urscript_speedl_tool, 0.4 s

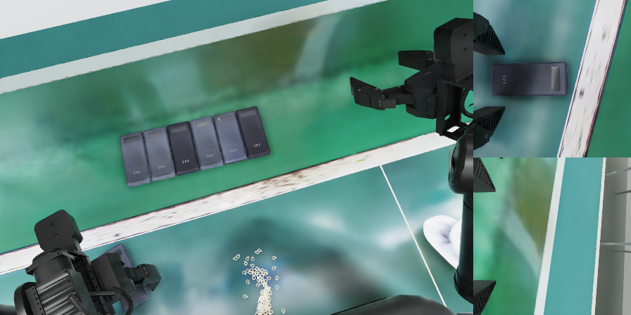R 251 621 416, -42 60 68, 86 2 51, 108. L -185 714 15, 5 100 -7, 86 0 51, 70. Camera 743, 0 93 36, 100 0 0

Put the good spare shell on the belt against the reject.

speedl(in_tool([0.000, 0.000, 0.000, 0.00, 0.00, 0.00]), a=5) # right
rq_move(0) # right
speedl(in_tool([-0.002, -0.002, 0.023, 0.00, 0.00, -0.02]), a=5) # left
rq_move(92) # left
